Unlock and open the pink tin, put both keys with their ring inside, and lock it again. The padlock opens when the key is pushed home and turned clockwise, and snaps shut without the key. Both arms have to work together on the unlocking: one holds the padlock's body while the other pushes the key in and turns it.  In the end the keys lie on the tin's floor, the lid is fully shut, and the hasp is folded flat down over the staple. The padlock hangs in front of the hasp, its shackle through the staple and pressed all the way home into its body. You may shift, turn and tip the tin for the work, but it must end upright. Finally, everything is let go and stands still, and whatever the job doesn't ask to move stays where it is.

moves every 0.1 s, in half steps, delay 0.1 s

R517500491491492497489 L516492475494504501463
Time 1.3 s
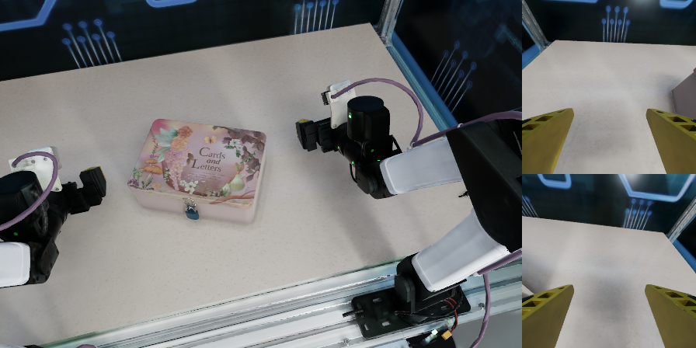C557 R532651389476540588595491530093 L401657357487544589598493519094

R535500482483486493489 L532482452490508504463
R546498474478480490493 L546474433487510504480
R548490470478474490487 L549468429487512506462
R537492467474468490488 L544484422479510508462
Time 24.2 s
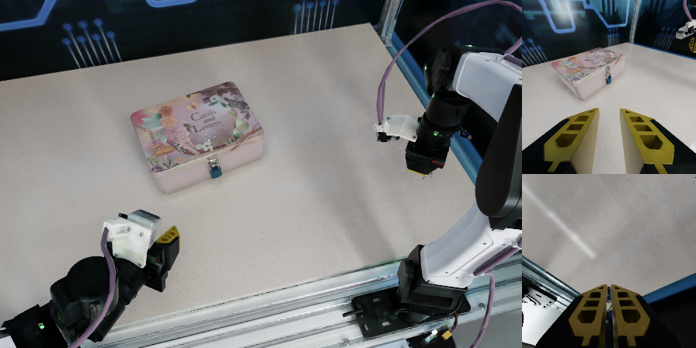C557 R573655356504600495547502588004 L457645322538531587592501460027

R446444495502536500497
R438446492500538500497
R420442497502540500497
R412446497502542500497
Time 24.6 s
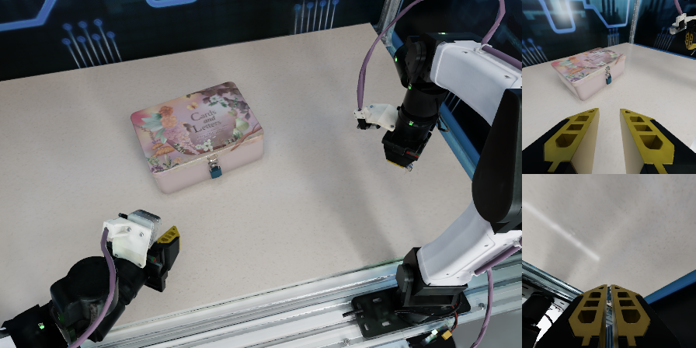C557 R563650357505600495559501581004 L457645322538531587592501460027

R415456490500546502497
R416464486496548503497
R414472484496548503497
R410474483496548503497
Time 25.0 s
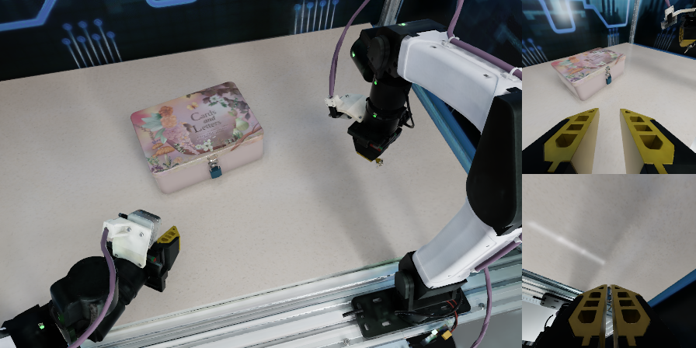C557 R547646357506600496573498569004 L457645322538531587592501460027

R408476481499548504497
R437476486499538504497
R439476486499538504497
R431474487499540504497
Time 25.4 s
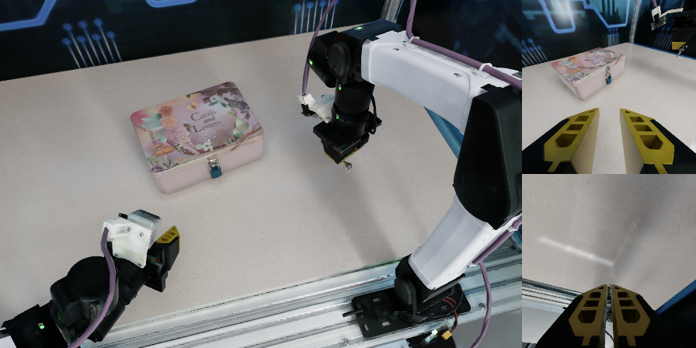C557 R535646356505600496583498555004 L457645322538531587592501460027

R415474488499542504497
R433476487497532505497
R437476486497534505497
R433476485497538505497
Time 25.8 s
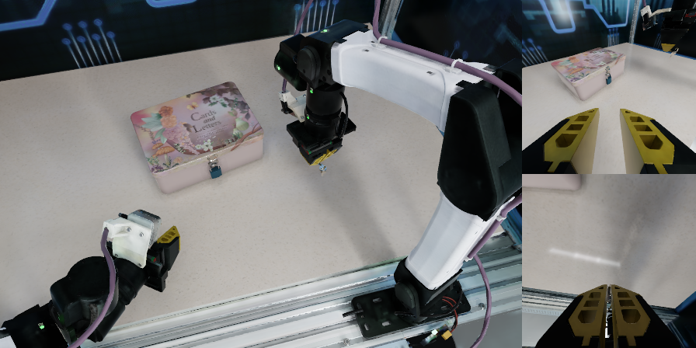C557 R523646355504600495590498543004 L457645322538531587592501460027

R418476485498540502497
R435476485499530504498
R438478484496532503497
R435476487496536503498
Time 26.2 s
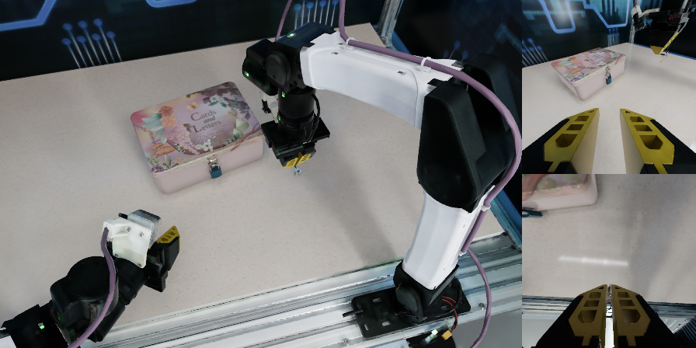C557 R512647353504600496595498531004 L457645322538531587592501460027

R417476488498540502497
R436478484496530503497
R441480477496532503498
R439478476496536501498
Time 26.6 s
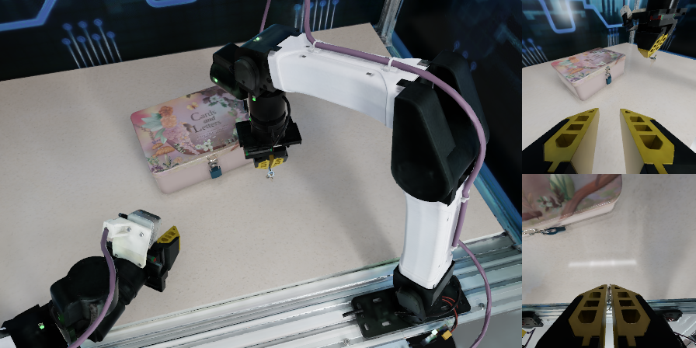C557 R500647352502600496598498518004 L457645322538531587592501460027

R427480476496538501497
R417484465496538501498
R422488458494540501498
R430486459494540501498
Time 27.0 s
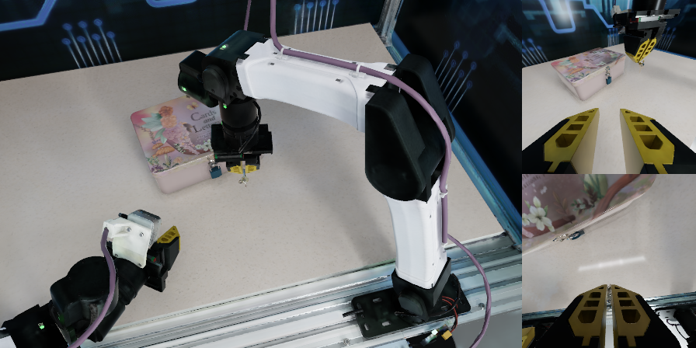C557 R488647350501600497600499502004 L457645322538531587592501460027

R432488457496542501498
R434488456496540499498
R438490456496538499498
R458486469496530499498
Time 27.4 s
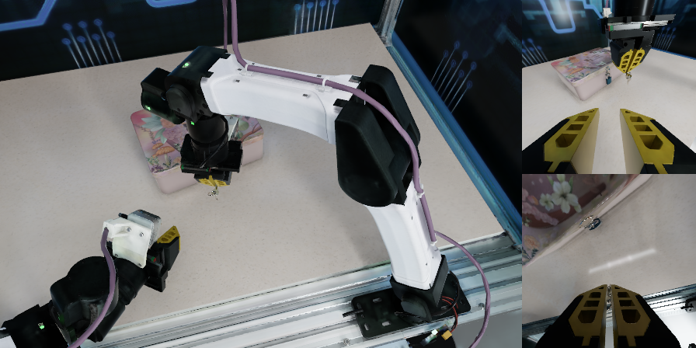C557 R475649344500600497599500485004 L457645322538531587592501460027

R471486472496528499498
R478484477496524499498
R476484478496522499498
R476486476495516497498
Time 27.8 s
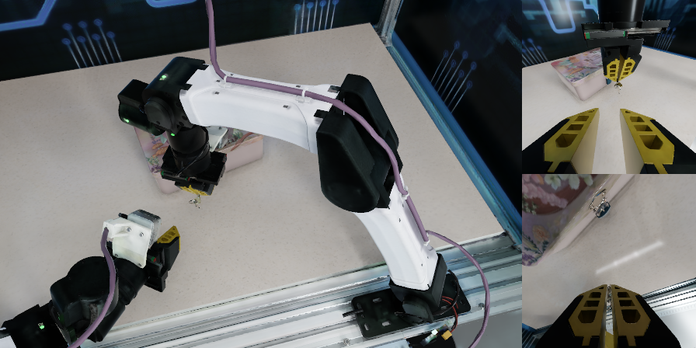C557 R468650340499600497596501472004 L457645322538531587592501460027

R482486477495514497498
R488484480495512497498
R493484483495510497498
R491482483496510499498
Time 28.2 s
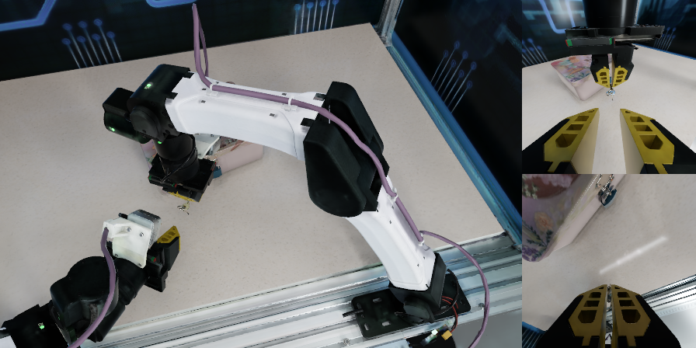C557 R464650338498600497594500466004 L457645322538531587592501460027

R491484483496508499498
R495484483495508497498
R498484486495504497498
R502484487495502497498
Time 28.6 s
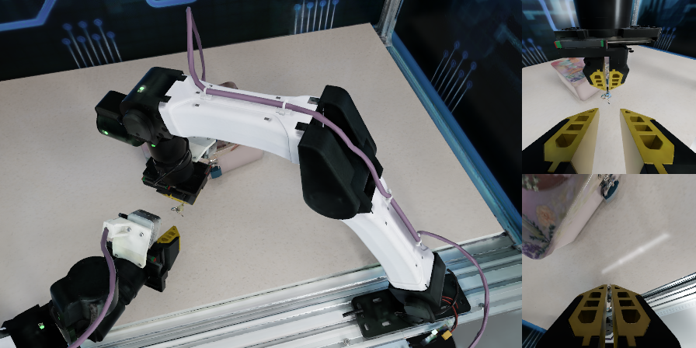C557 R462650337498600497593501463004 L457645322538531587592501460027

R506484489
R509482490
R507482491
R507482491
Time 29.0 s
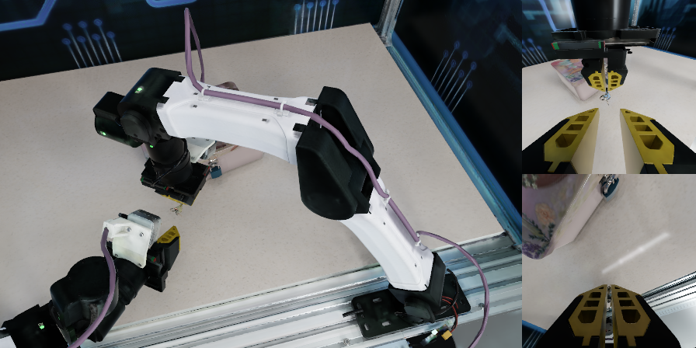C557 R461650337498600497592500462004 L457645322538531587592501460027

R507486491
R507494493
R505498493
hold
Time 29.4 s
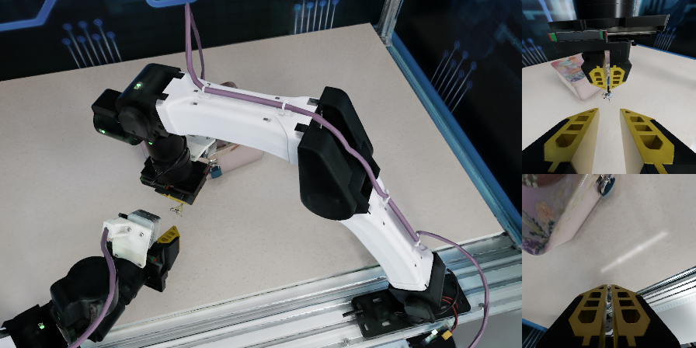C557 R462649336500600495593499462004 L457645322538531587592501460027

hold
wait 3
L504504511498498502500
L510506525496498503500
L510500523
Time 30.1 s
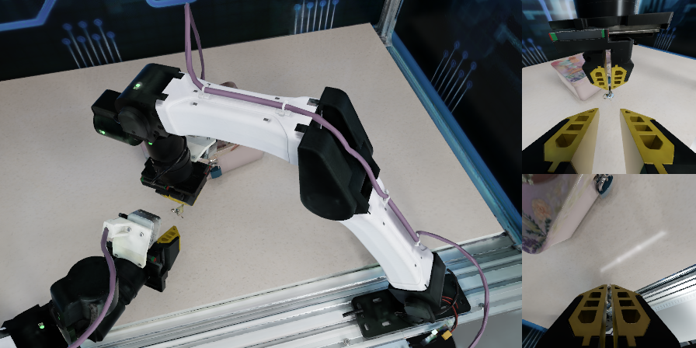C557 R462649335500600495593498462004 L457646323537533587592502461027

L511494527
L513486526503500493500
L515482530503500493500
L514480524503500493500
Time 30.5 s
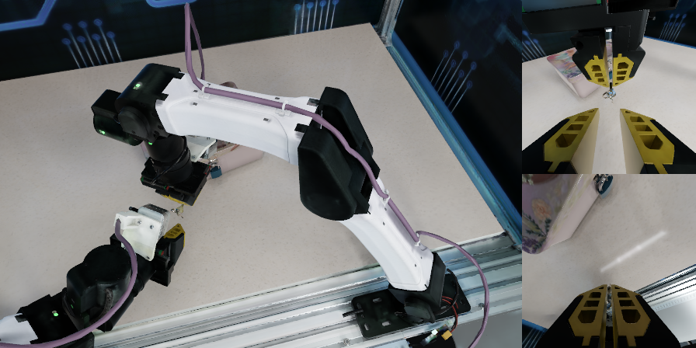C557 R462649335500600495593498462004 L458649326535538586592503462027

L514480520505500493500
L512486520503500495500
L510490523
L510488525
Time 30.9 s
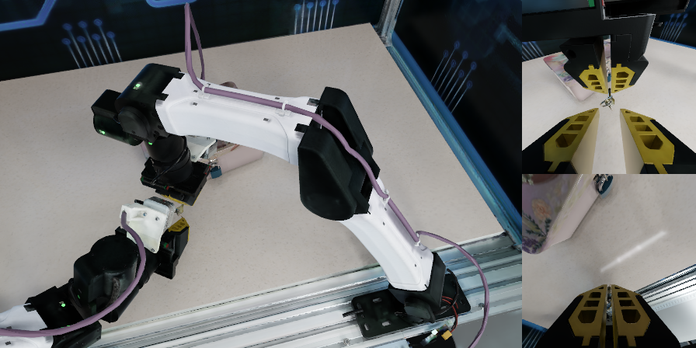C557 R462649335500600495593498462004 L459649328535539586592502462027

L510486521503500495500
L507484515505500495500
L506484511505500495500
L504486510505500495500
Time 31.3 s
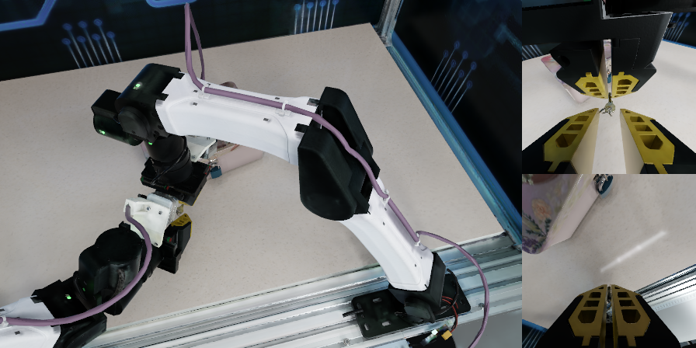C557 R462649335500600495593498462004 L460649330535539585592502462027

L504488510
L503486508505500495500
L503488508
L503490506
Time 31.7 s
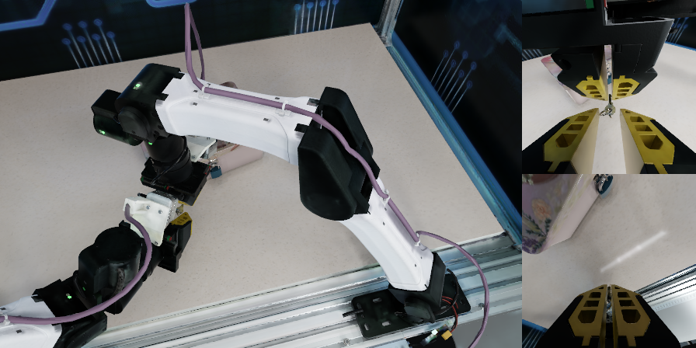C557 R462649335500600495593498462004 L460648331535538586592501462027

L501494504
hold
hold
hold
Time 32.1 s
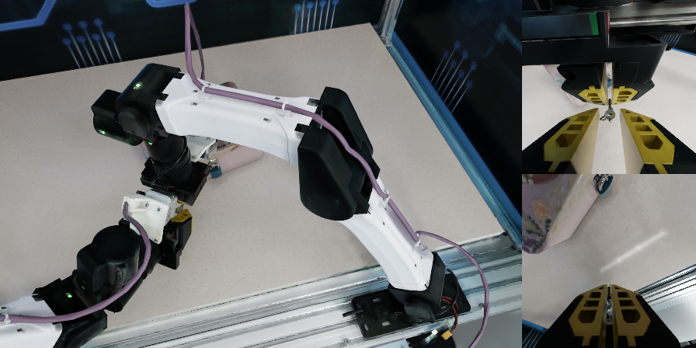C557 R462649335500600495593498462004 L461647331536536586592500462027

hold
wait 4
L500502498498500502474
L500502498498500502474
L502502498498500500484
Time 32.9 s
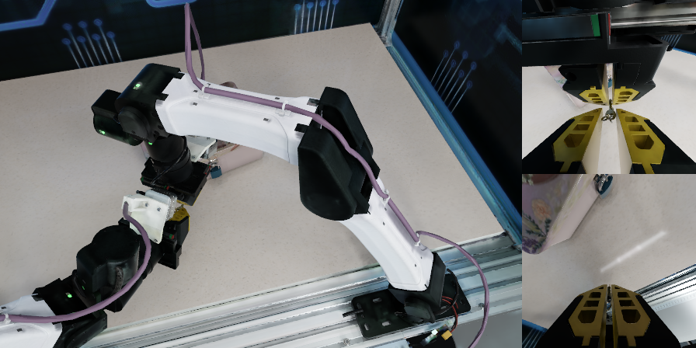C557 R462649335500600495593498462004 L461647332536536586592500462015

L500502498498500500488
L500502498498500500488
L500502498498500500488
hold
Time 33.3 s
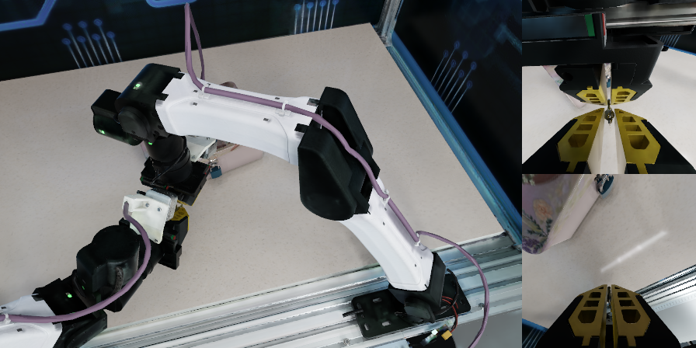C557 R462649335500600495592499462004 L461647331536536586592500461013

hold
hold
hold
hold
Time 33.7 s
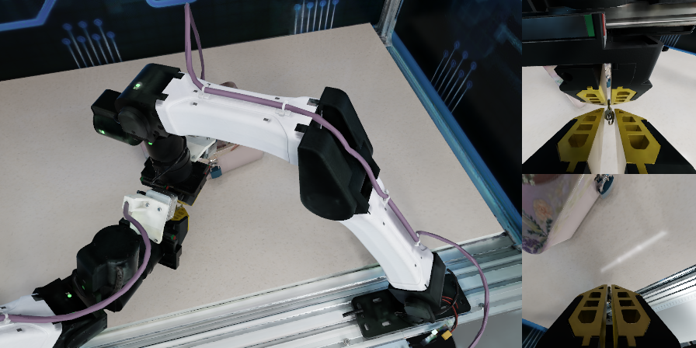C557 R462649336500600495592499462004 L461647331536536586592500461013

R500500500500500500521
R500500500500500500521
R500500500500500500516
hold
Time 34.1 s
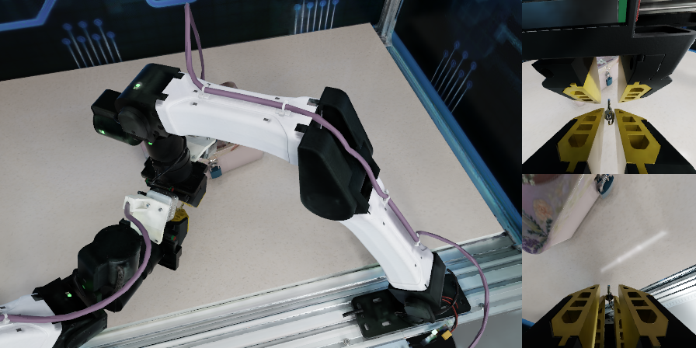C557 R462649336500600495592499462024 L460648331535538586592501461013

L502494502
L502494502
L502494502
L500494502
L500496502
L502496502
L502496500
L500494502
L500496502
hold
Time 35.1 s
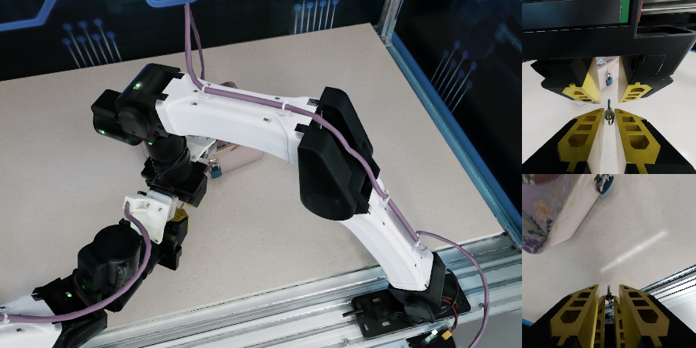C557 R462649336500600495592499462024 L461648331536537586592501461013

hold
hold
hold
hold
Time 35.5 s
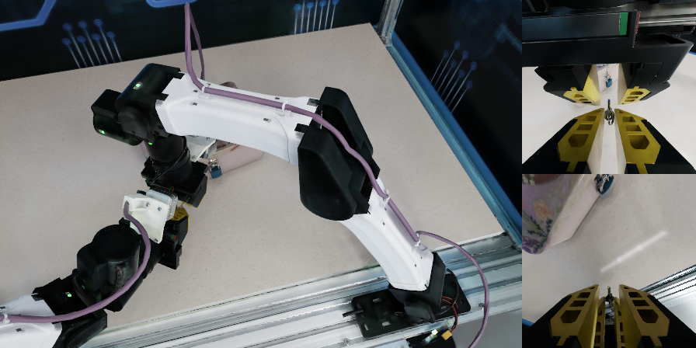C557 R462649336500600495592499462024 L461647331536536586592500461013

L500504498
L500504498
hold
L498504498
L498504498
L498504498
L500504498
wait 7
R500492500500500500506 L470496489494494503490
R500486500500500500506 L443490477489490506490
R502482500 L430488471485488507490
R510486498497500496506 L414506474478486512490
R517490495497500492506 L409534477467488518490
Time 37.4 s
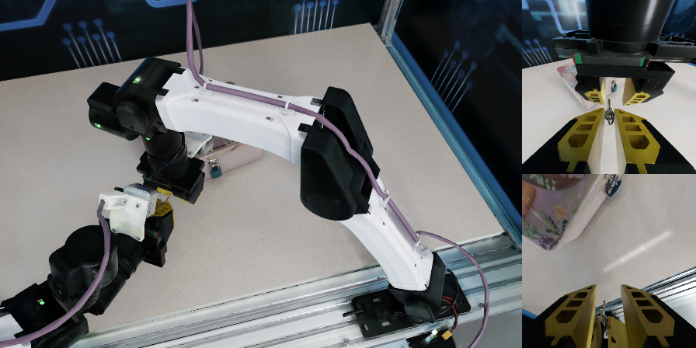C557 R460646336495600497592503462031 L455639330534532588594497465013

R523492494496500490500 L409540479463488520490
R532500499504496485500 L406534482463486520490
R533504503513492484500 L419514479468494516490
R534506506520488484500 L428504480472498513490
